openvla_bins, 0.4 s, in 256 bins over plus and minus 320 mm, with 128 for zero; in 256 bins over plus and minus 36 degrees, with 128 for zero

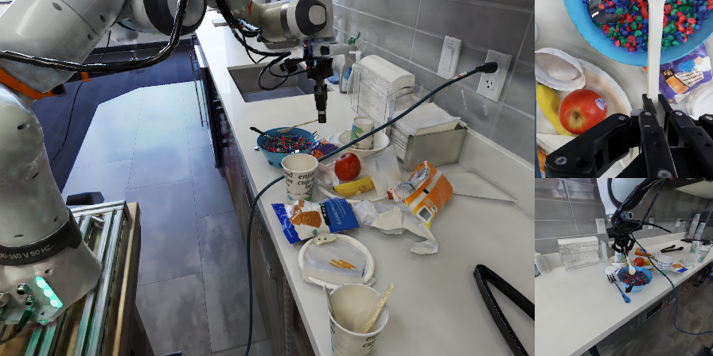R 159 -173 1034, 11 94 32, 19 -34 92, 9. Camera 560, -5 -83 -55

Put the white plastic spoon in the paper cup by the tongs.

121 108 105 139 153 114 0
